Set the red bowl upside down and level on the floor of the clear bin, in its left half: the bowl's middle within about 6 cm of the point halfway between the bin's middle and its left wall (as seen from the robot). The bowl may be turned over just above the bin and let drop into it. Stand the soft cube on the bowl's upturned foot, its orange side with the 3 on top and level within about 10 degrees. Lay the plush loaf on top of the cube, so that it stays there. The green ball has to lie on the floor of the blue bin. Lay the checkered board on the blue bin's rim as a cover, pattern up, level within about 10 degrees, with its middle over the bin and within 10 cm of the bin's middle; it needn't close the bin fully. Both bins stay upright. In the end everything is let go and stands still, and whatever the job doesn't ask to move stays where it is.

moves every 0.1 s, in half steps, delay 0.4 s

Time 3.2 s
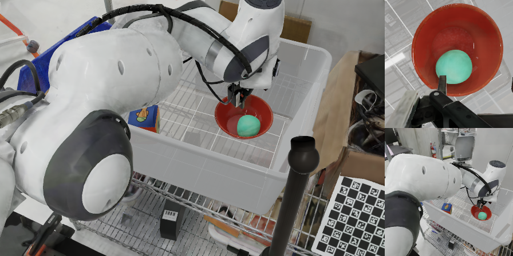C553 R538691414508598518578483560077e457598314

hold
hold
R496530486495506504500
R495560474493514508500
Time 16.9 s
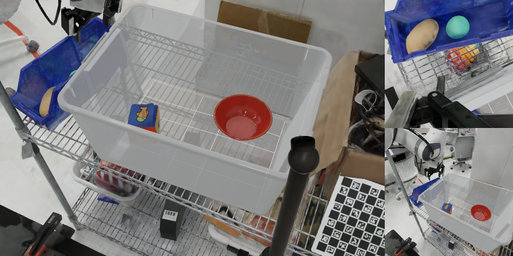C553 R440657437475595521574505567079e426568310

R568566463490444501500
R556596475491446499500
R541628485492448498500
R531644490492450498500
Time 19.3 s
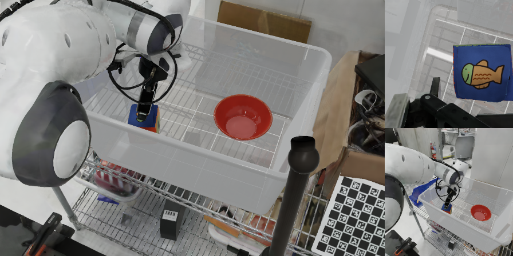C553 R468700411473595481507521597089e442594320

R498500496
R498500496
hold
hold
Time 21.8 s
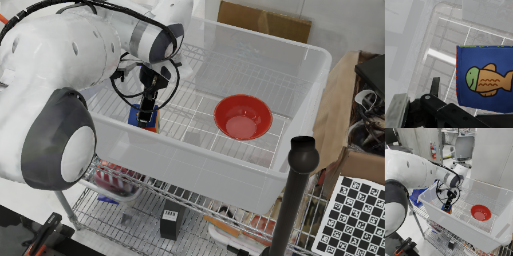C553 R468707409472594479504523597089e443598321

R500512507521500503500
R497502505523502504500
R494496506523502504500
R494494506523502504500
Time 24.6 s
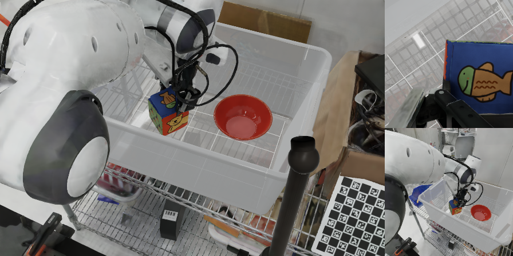C553 R488691405476596486440497580069e451588313

R609508429494412494490
R601526427496414495490
R594540427496416495490
R582560428496420495490
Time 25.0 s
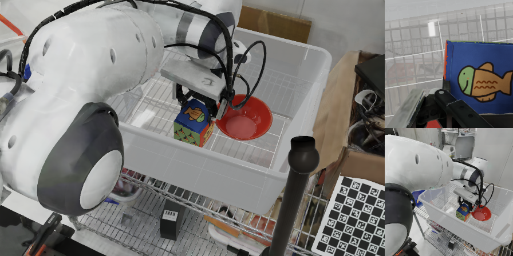C553 R504693395486597478411497545069e455590312

R575572428497422494490
R553574445497440494490
R535570460498458496490
R519548479498476496490
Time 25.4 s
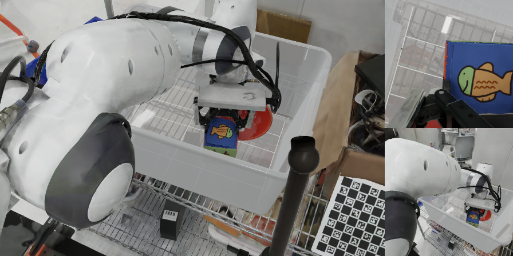C553 R517696386496597474400498508069e458589309

R515530495499486495490
R517516503498492492521
R518510506498494492521
R520508505498496492521
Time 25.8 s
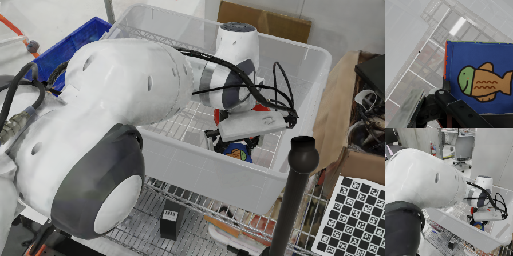C553 R525710376504597474403497475069e461589307

R520506505497496494515
R519506504497496494506
R519506504497496494500
R519506504497496494500
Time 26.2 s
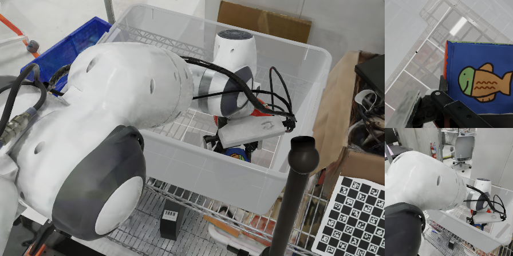C553 R525712375505597475404497472079e461589307

R518506506499498495500
R515506506
R511504509
R508502507
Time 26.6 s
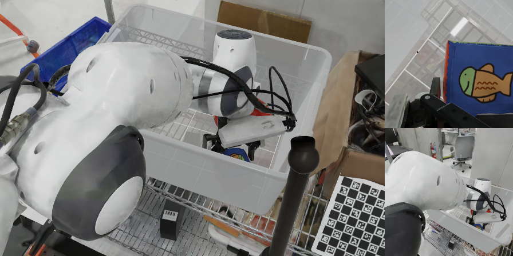C553 R525712375506596474405498470090e461589307

R504502505
hold
hold
hold
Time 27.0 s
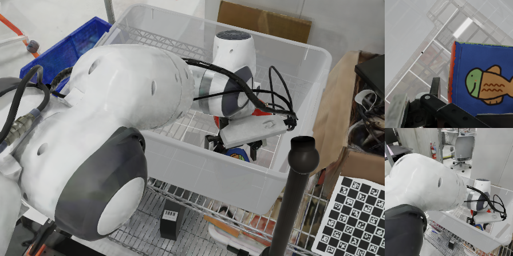C553 R527713376508596474405499469090e462590307

hold
hold
hold
hold
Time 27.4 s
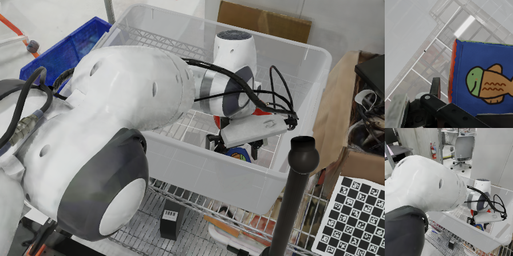C553 R528713376508596474405500469090e462591307

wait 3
R495462509
R492426518
R488402525500510500500
R482388527501518503500
R478400526501532505500
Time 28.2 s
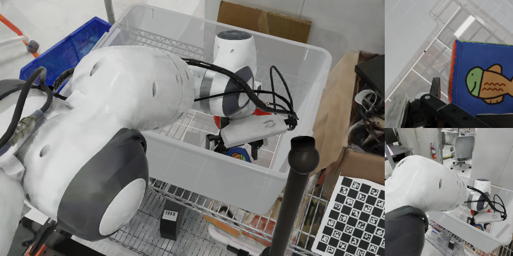C553 R528713376508596474405500470090e462591307

R472418528505542508500
R471444529507558511500
R470464531509568512500
R471476534511576513500
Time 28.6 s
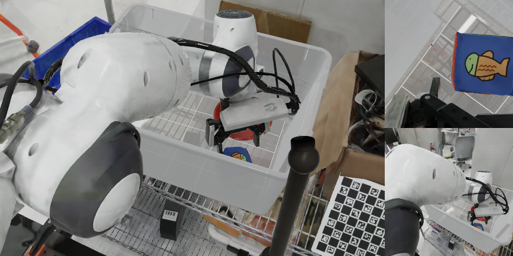C553 R528701381508596474403502475090e460588307

R477486535512580512500
R480492537512584512500
R483492537512584514500
R483492537513584513500
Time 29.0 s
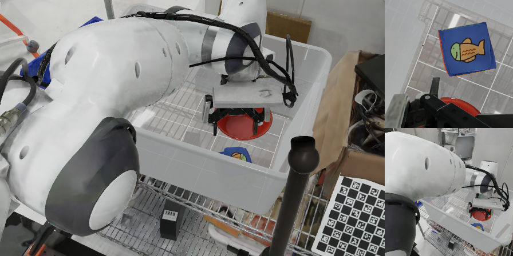C553 R524692385499597477400500503090e460587307

R481490536513584513500
R483490537514586508500
R484492535515586506500
R482494527514586504500
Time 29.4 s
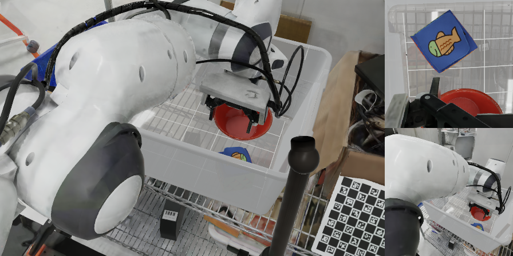C553 R521690390488598486410495544090e461589307

R480492518514586504500
R478490510513586501500
R475488506512586500500
R474488501513586498500
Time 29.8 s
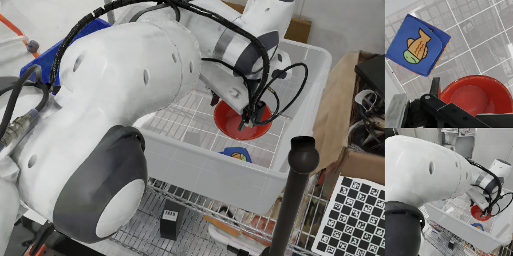C553 R520690396482598499437489577090e462588306

R474490496511586497500
R475494492512588495500
R476496490510588494500
R478498490510588494500
